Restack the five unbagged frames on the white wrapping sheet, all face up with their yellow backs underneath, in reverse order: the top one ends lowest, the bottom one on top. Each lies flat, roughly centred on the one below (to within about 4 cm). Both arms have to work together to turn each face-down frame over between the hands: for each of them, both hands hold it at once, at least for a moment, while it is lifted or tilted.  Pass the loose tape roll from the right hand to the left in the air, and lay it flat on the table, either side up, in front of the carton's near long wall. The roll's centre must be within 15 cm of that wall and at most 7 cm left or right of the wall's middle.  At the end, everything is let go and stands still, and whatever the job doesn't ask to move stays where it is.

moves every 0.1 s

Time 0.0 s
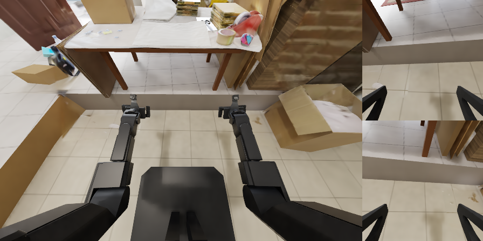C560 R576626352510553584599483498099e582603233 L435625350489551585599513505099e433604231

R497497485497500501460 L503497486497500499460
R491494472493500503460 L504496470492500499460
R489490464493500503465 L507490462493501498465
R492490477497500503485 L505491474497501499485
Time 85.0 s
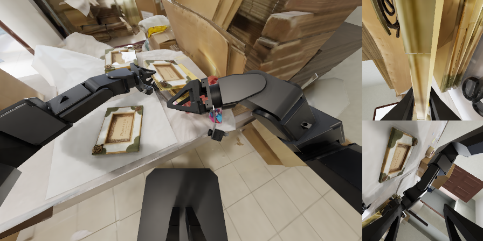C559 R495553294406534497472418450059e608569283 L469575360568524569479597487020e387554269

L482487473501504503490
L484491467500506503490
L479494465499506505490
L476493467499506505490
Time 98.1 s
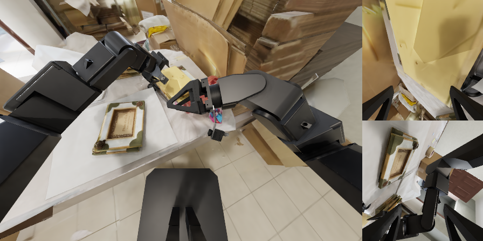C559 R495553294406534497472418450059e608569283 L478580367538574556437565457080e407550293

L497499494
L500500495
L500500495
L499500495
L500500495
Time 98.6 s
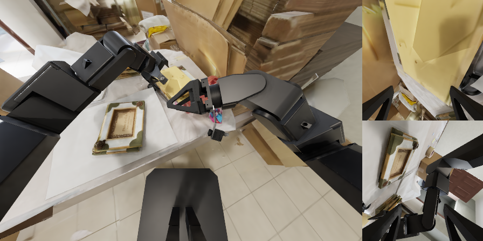C559 R495553294406534497472418450059e608569283 L478580367538574556436565458080e406550293

L500500495
L500501496
L500501497
hold
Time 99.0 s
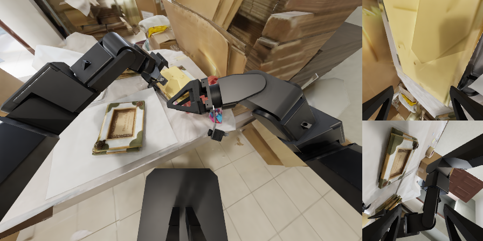C559 R495553294406534497472418450059e608569283 L478580366538574555436564458080e405550292

hold
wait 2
Le495487502
Le491473504
L493499504502499503500e493475504
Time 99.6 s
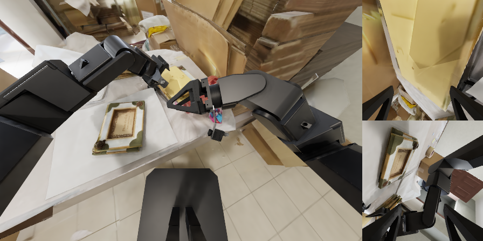C559 R495553294406534497472418450059e608569283 L479581364540574554436565458080e404547292

L495494505
L497500504
hold
hold
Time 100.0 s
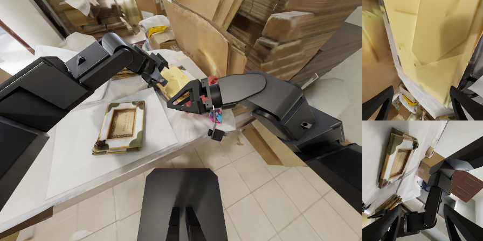C559 R495553294406534497472418450059e608569283 L479581365539574555436565459080e403545293

L498500501
L498498501
L499498501
hold
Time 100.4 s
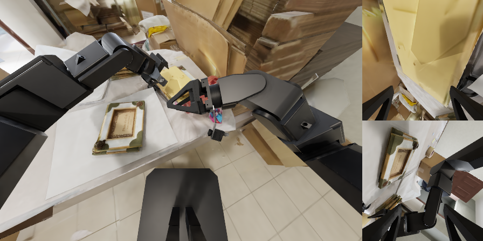C559 R495553294406534497472418450059e608569283 L478581365539574556436565458080e402544292

hold
L495501494503499494500
L489502488508499488500
L482509479508499486500
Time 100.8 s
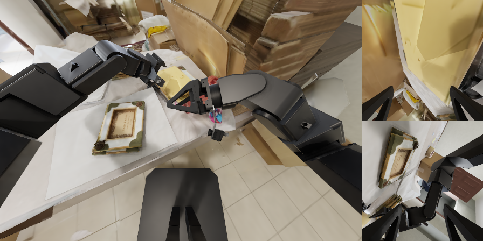C559 R495553294406534497472418450059e608569283 L475581364546564562445575463080e398547286

L485511476508500487500
L494513484509500486500
L498522488509500486500
L505529494505500491500
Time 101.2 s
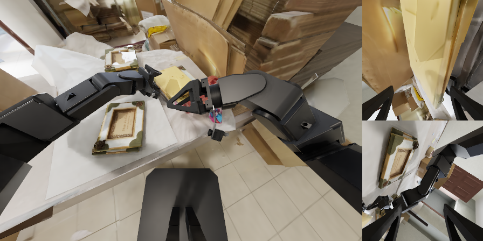C559 R495553294406534497472418450059e608569283 L473587359556545569461588474080e391556274

L508529502502500495500
L515516512502500497500
L524511512
L530504510
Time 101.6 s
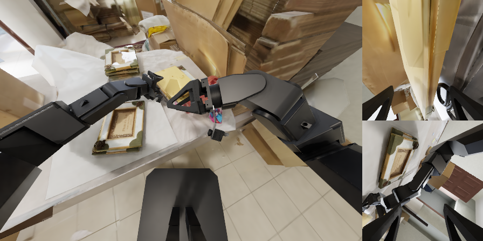C559 R495553294406534497472418450059e608569283 L475594363557543571464590474080e395561274

L527501510
L517496509
L510489503502500497500
L504483498503500495500
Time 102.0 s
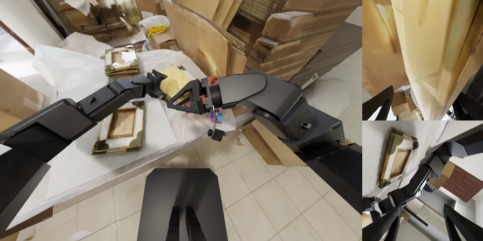C559 R495553294406534497472418450059e608569283 L479592366557541571465590475080e398562277

L504484497504501494460
L506485497504501494460
L504491495503501495460
L504491495503501495463
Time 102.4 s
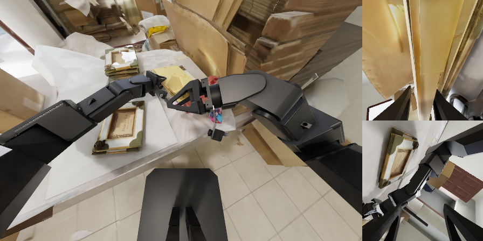C559 R495553294406534497472418450059e608569283 L480588366559534573472594480026e398563276

L502490496503501496479
L501493496503501496486
L499499495502501497488
L499499495501500497489
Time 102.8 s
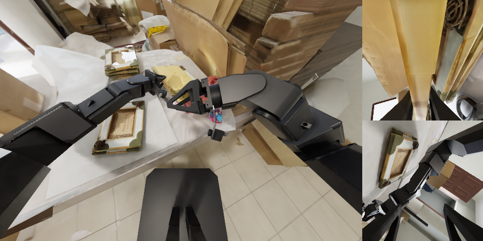C559 R495553294406534497472418450059e608569283 L480586366562528574476596484020e397564275

L499498497501500498489
L499498497
L499498498
L499498498
L499498499
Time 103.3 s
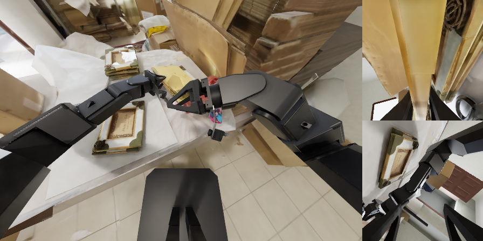C559 R495553294406534497472418450059e608569283 L480586365562527574477596484020e397565274

L499498498
L500498499
L501498499
L501497499
L501497499
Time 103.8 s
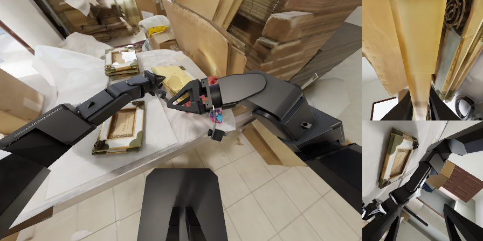C559 R495553294406534497472418450059e608569283 L480586365562527574478596484020e397565274

L501497499
L501498500
L501498500
L501498500
L501498500
L501498500
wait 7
R501499500502499501500 L493487495
R502498500504499502500 L484476490
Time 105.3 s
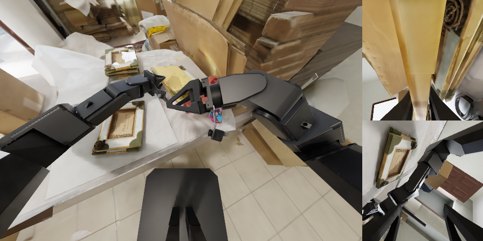C559 R495552294406533497474419448059e608569283 L479584364562528573477596483020e396564273

R503500501504499502500 L481471489
R503500499505498503500 L479472489498501498490
R503502500506498503500 L481471488495502495490
R503504501503499501500 L485476494498501497490
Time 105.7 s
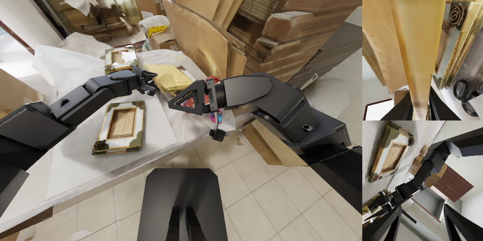C559 R496551293404528496480423440059e610569281 L471576358564529571480596479020e388558267

R503505502502499501500 L483478497495501495490
R502502500505498503500 L484482494488504491490
R504504502505499503500 L475480495488503491490
R504504501505498503500 L469479499487501490490
